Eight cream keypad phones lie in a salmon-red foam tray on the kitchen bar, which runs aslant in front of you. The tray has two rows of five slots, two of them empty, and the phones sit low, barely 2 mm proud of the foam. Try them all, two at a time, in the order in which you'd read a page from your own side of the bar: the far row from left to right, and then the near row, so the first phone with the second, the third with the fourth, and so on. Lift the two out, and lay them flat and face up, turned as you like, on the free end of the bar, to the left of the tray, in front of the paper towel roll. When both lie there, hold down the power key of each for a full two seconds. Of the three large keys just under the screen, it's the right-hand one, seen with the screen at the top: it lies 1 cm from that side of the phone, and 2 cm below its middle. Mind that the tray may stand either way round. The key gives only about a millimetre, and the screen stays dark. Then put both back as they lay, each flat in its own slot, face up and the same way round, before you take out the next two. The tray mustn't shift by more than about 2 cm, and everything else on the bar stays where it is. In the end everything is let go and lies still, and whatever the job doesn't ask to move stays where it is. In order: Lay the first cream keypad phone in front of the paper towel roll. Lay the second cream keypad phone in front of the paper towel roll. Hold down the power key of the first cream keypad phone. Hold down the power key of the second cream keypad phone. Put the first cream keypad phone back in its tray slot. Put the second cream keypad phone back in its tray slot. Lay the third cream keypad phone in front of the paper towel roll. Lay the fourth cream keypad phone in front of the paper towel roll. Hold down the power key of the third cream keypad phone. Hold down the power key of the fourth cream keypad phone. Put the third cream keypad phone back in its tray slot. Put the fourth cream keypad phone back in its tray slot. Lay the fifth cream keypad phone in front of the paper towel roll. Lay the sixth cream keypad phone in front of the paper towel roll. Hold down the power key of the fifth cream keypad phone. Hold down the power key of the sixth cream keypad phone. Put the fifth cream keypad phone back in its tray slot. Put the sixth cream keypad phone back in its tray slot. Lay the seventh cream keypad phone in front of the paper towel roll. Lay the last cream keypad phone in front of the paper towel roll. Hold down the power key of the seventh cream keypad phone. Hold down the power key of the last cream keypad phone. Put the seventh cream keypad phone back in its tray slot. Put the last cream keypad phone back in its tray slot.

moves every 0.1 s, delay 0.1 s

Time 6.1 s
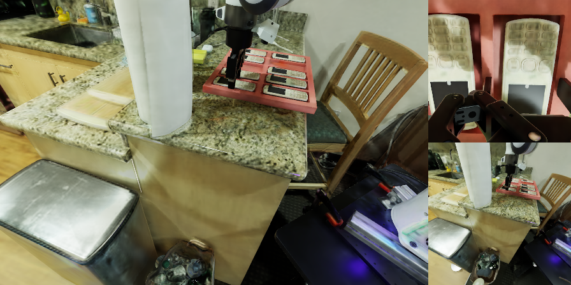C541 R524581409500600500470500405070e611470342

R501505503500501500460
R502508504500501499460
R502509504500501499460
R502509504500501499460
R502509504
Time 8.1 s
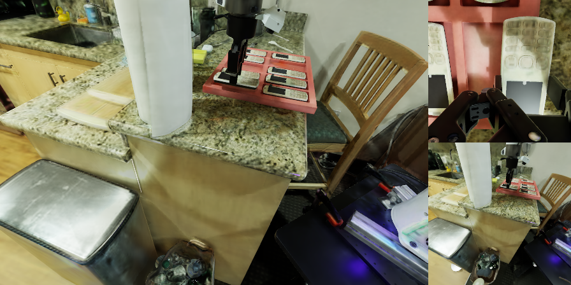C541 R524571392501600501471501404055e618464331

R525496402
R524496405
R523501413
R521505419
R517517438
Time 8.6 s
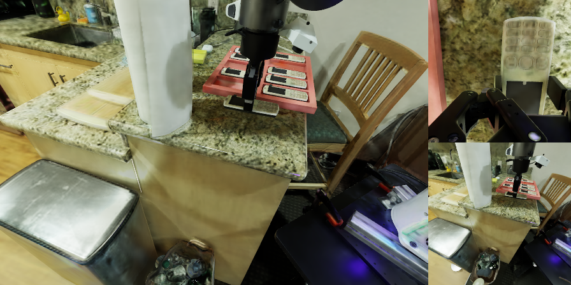C541 R530571360502600500471501404055e628459315

R513527454
R508530474
R504530487498501501490
R500524495
R496521497
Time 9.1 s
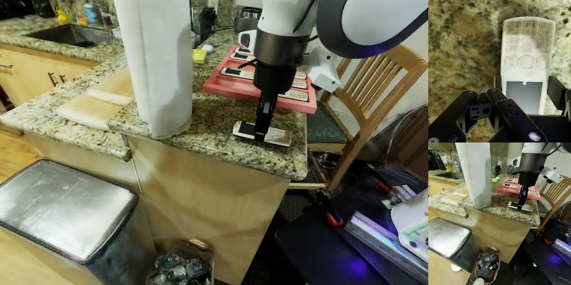C541 R536580346501600502471502404055e633458309

R494514497
R493508497
R493508497
R493508497
R493508497
R493508497
R493508497
R493508497
R496505499498500501514
R500502500498500501512
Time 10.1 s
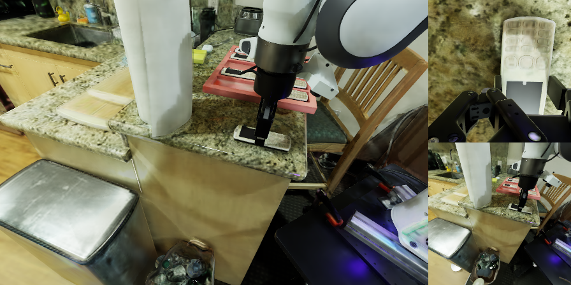C541 R536583346501600502471502404055e632458310

R500493500498500501533
R500484500498500501527
R498472513498500501518
R498463526498500500509
R497467550
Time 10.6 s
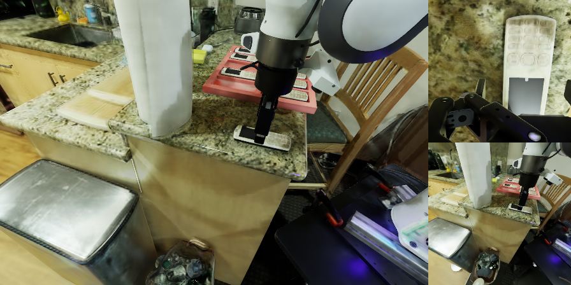C541 R536580348500600502470502405088e633458310

R495476569497498499500
R494488582497498498500
R491497588497498497500
R488504589496497497500
R485506589496497497500
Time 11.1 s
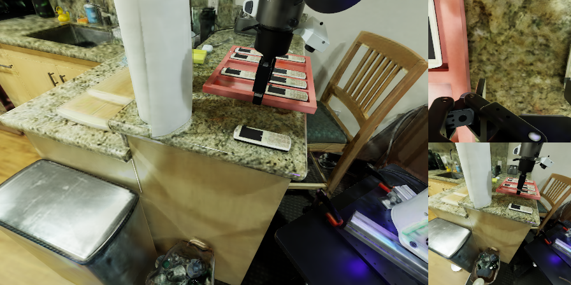C541 R536571374498600504468503405088e631459315

R484506590496497497500
R484505590496497497500
R484505589496497498500
R484505588496497498500
R485509579496497498500
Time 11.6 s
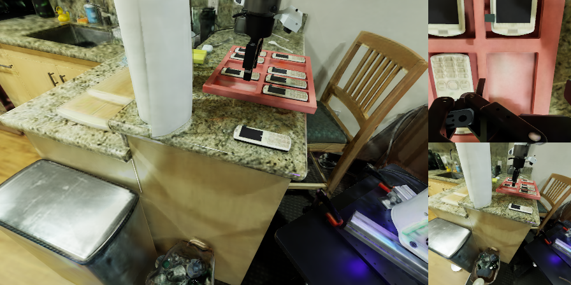C541 R534571407498600503468502405088e620463332

R485512572497497498500
R487520551497497498500
R489526534497497498500
R491525518496497498500
R493521510497497499500
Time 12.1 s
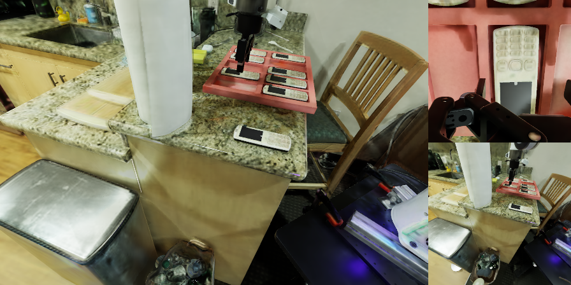C541 R532577427500600502468502405088e612471346

R494514507498497500500
R495509506498497500500
R495505506
R495504506
R495503506
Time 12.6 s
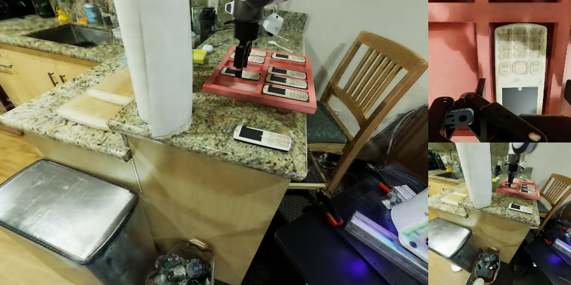C541 R531581428501600501469501405088e610473349

R495503506
R495503506
R495504506
R496504505
R498503503
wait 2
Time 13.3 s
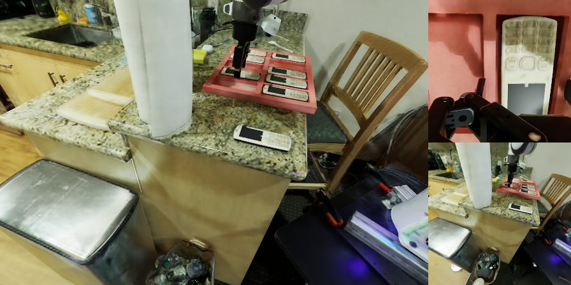C541 R530582430500600501471501404087e609475350

R500498497
R500498497
R500498498
R501499498
hold
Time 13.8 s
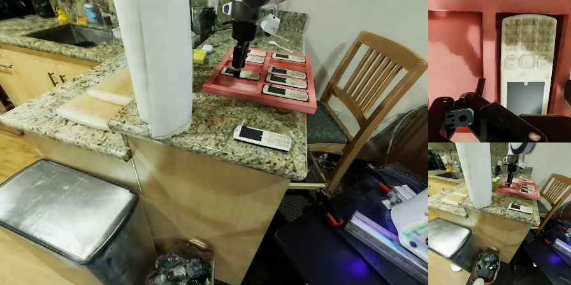C541 R530582429500600500471500404087e609475351

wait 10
R501500499500501500460
R501500499500501500460
R501501499500501500460
R501500499501501500460
R501503498500501500460
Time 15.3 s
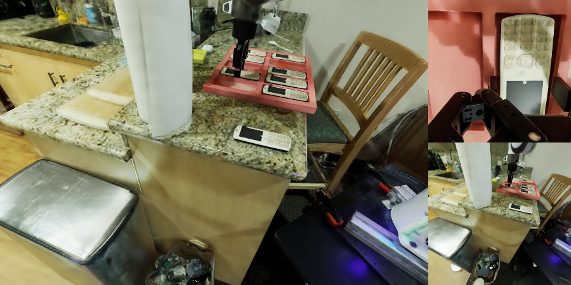C541 R530580429500600500471500404060e610475350

R502506499500501500460
R501506499500501500460
R501507499500501500460
R501496499
R501485499
R503473487
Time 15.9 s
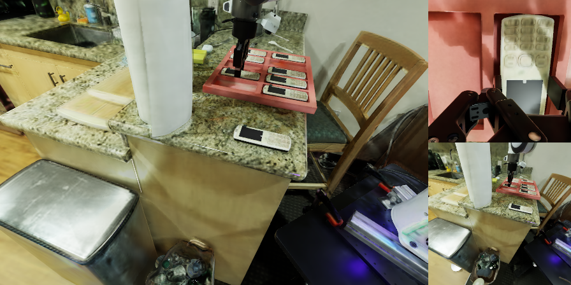C541 R530580429500600500471500404055e610474349

R504462474
R508467448
R512476427
R516488411
R518495405
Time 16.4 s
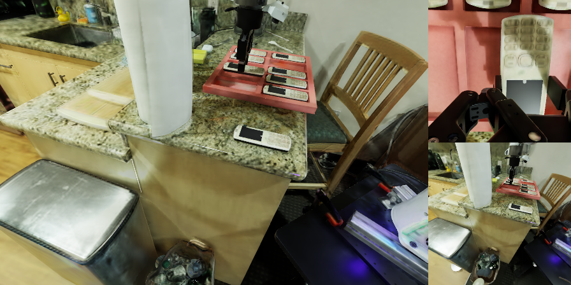C541 R531571415501600498471499404055e615468341

R519498406
R519498409503501502490
R518501417503501502490
R517504423503502502490
R513514441503502503490
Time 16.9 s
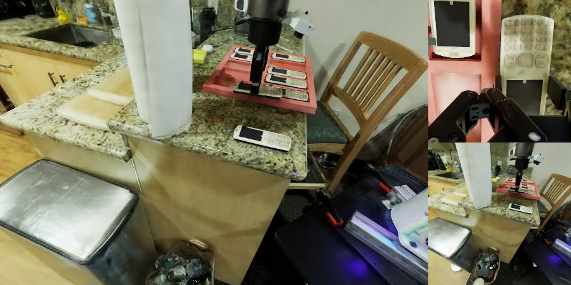C541 R537571380503600497472498404055e626460322

R509524457503502503490
R504528477503502503490
R499528490502502503490
R495523499501501503490
R492519502501501503490
